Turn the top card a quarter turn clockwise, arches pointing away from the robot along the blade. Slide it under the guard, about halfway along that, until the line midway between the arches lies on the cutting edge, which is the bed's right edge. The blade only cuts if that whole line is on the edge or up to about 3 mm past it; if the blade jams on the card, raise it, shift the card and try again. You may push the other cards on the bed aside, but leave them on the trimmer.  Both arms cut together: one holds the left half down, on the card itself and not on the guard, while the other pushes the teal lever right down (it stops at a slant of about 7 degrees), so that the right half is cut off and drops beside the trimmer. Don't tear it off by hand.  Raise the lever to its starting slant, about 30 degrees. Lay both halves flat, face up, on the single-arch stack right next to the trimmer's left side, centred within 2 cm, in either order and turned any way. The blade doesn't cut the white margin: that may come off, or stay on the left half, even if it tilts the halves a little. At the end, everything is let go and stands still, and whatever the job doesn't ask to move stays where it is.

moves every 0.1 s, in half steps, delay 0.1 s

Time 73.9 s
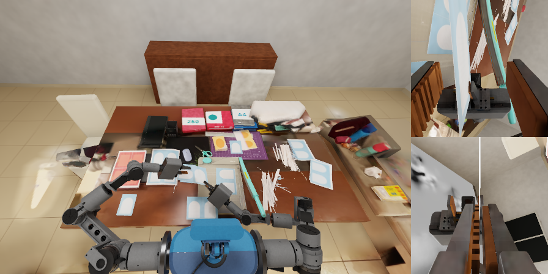C551 R507734355424482562458587474002 L485721367585549520544414525034

L503492496
hold
hold
hold
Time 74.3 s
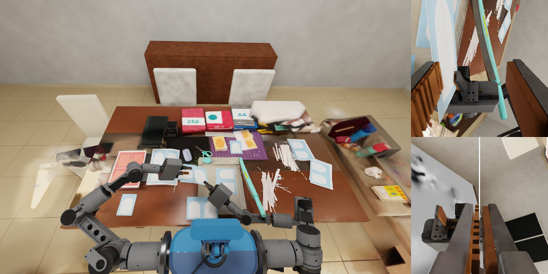C551 R507734355424482562458587474002 L487718365586547520542413525034

L500508500
L501516502
L502528504
L504540503
L513542503499498498495
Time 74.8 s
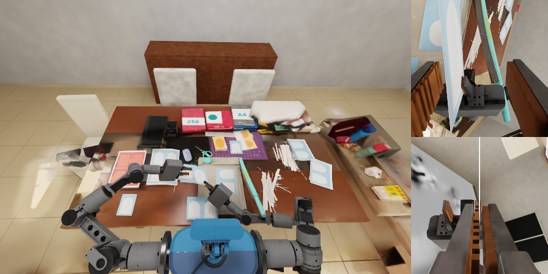C551 R507734355424482562458587474002 L487723366586547520542413525035

L521538505499498498495
L528532506500500500489
L532526506500500500490
L524516504498500501486
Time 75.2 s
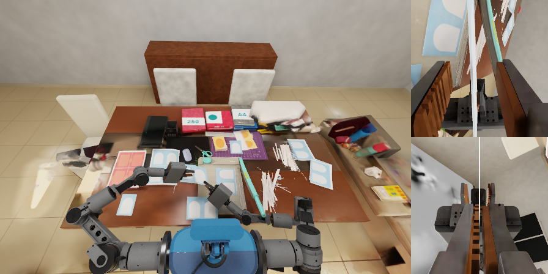C551 R507734355424482562458587474002 L492730367586547521541412526023

L517510503500502500488
L510506502500500500492
L502502499500500500495
L500500500500500500495
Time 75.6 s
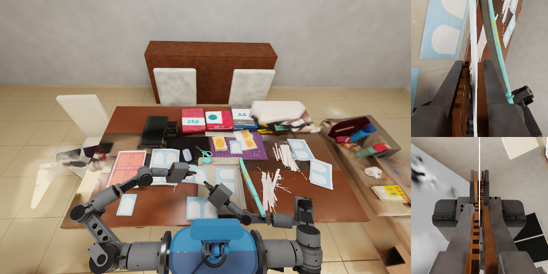C551 R507734355424482562458587474002 L494732368586547521541413526004

hold
hold
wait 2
R500500500500500500514
R500500500500500500505
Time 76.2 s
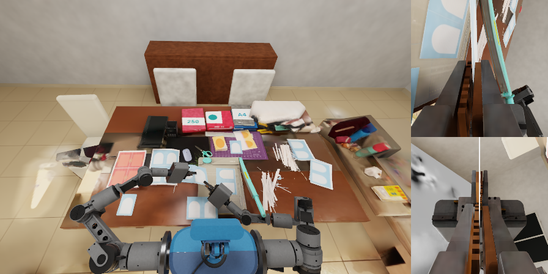C551 R507734355424482562458587474006 L495732368586547521541413526002

hold
hold
hold
hold
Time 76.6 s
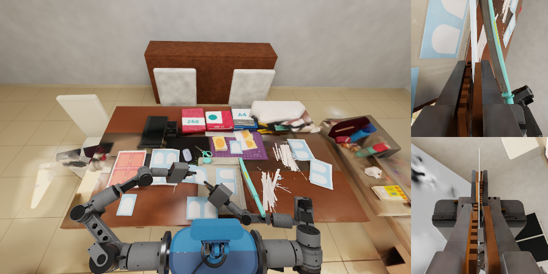C551 R506734355424482562458587474003 L495732368586547521541413526002

hold
R500500500500500500508
R500500500500500500508
hold
hold
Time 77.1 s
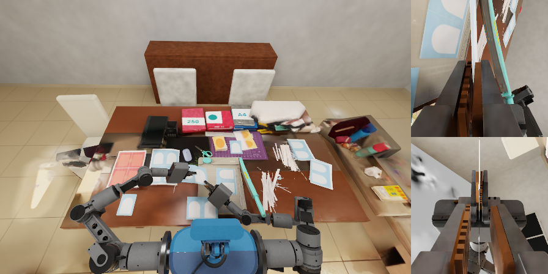C551 R506734355424482562458587474010 L495732368586547521541413526002

hold
hold
R504502496500500500512
R510502493500500500512
R526506480500500500511 L493510508503502501499
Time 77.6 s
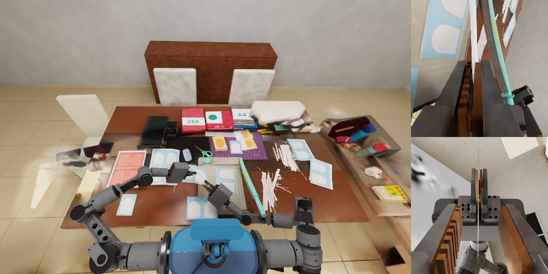C551 R507734355424482562459587474021 L495732368586547521541413526002

R542510468500500500508 L486518516504504503499
R548516462502502499505 L471540535507508505499
R551520459504502500500 L456560551512512505499
R549522460509502500500 L450568556513512507499
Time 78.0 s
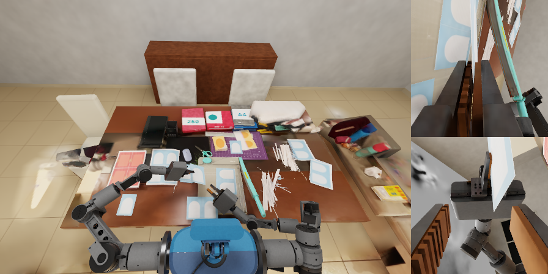C551 R515736348424481562458588476033 L490739374586548519545413518002

R546524459515502499500 L446572558513514507499
R544524458516502501500 L447572560513514507499
R545526460516502501500 L449572559511514508499
R545526460515502499500 L455566554511512508499
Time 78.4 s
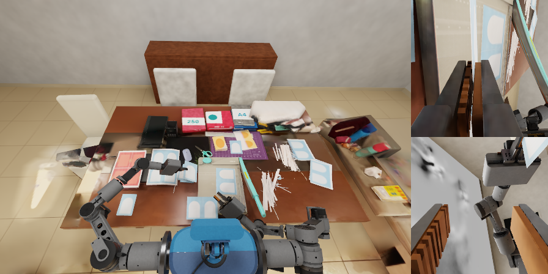C551 R525741338425474561457589485033 L478754387584552516552414504002

R544524458515502499500 L462558546510510506499
R544526458516502501500 L476536528504506504499
R543524461516502501500 L490514512501504502499
R537520466512502501500 L496506504
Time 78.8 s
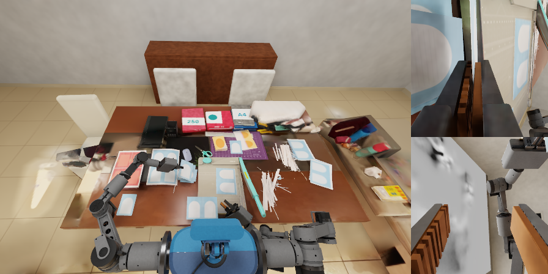C551 R535746330426466558456590497033 L471765395583555513556417496002

R530518471509502500500
R518510482
R506504495
hold
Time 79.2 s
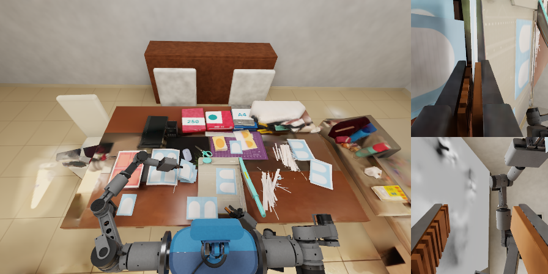C551 R540749325427463557457590503033 L470765396583555513556417495002

hold
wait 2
L502510504
L504520507
L505534506
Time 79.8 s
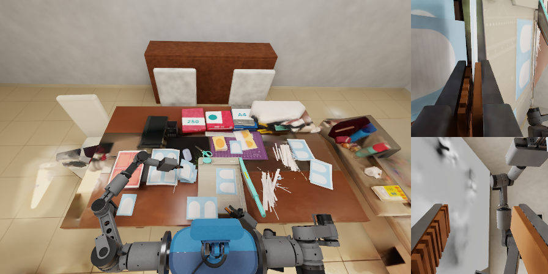C551 R540749325427463557456590503033 L470766396583555513556417494002

L506544508
L507536505
L507526501
L504514500501500502514
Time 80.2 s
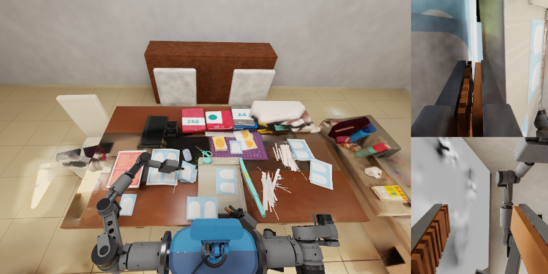C551 R540749325427463557456590503033 L472774397583555513556417495002

L502506499501500502506
L497506499501500506504
L494506501501498511506
L492510502501500515509
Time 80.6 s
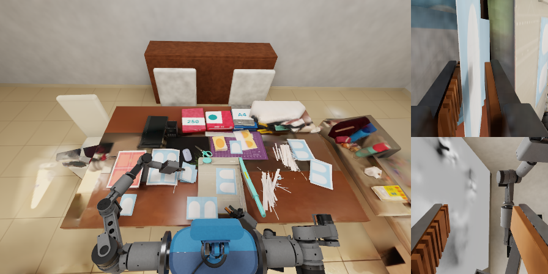C551 R540749325427463557456590503033 L472776396581557513558419494013

L492514502503500519507
L494516501504500521508
L492518502503500523506
L498512501503500523507
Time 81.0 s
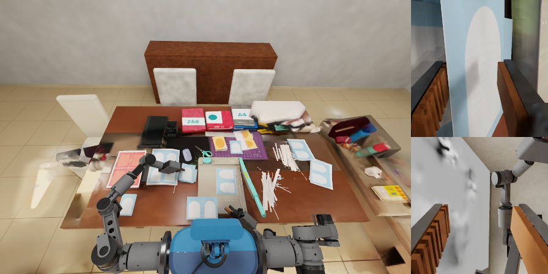C551 R540749325427463557456590503033 L470779397572568514570428494026

L503508501504500525505
L503504501502502521500
L501500502502502517500
L494492501503500510500
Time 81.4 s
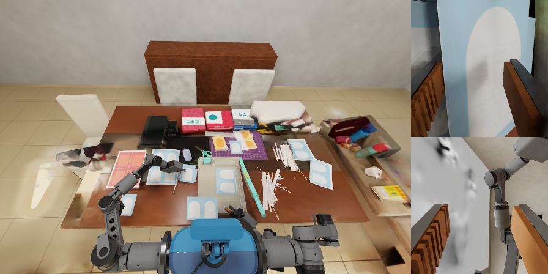C551 R540749325427463557456590503033 L470781397559579515580441493032

L485486501
L479470502500500496500
L477456503498500492500
L476444496498498492500
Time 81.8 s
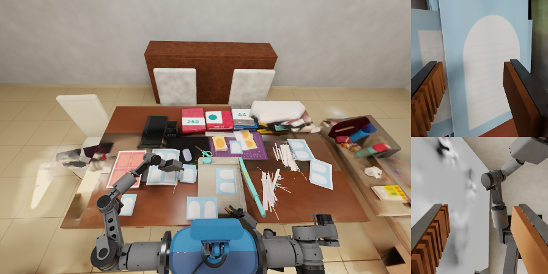C551 R540749325427463557456590503033 L467776397559579515581442492032

L474434488498498492500
L473430478
L475426468
L480444474
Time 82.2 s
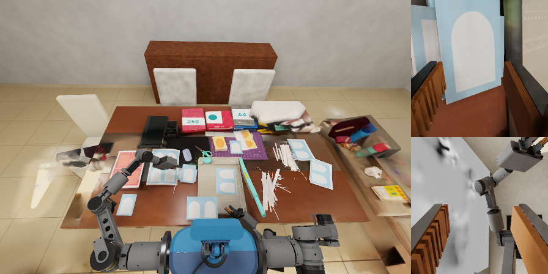C551 R540749325427463557456590503033 L462762393562577515578438493031

L485462483
L492480493
L496496497
hold
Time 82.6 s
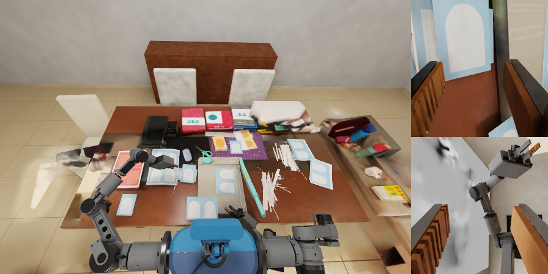C551 R540749325427463557456590503033 L460755390562577515578438493031

hold
hold
hold
hold
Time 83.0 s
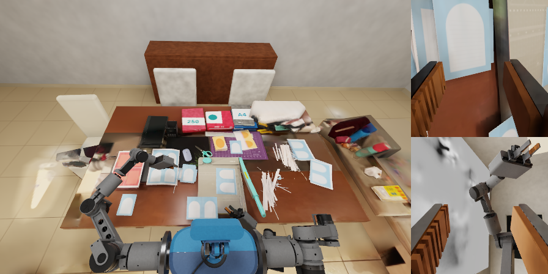C551 R540749325427463557456590503033 L459755390562577515578438493031

hold
hold
hold
hold
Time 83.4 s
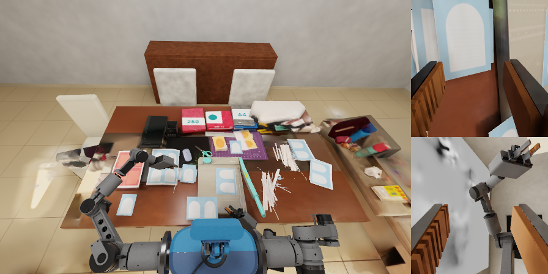C551 R540749325427463557456590503033 L459755390562577515578438493031

hold
hold
hold
hold
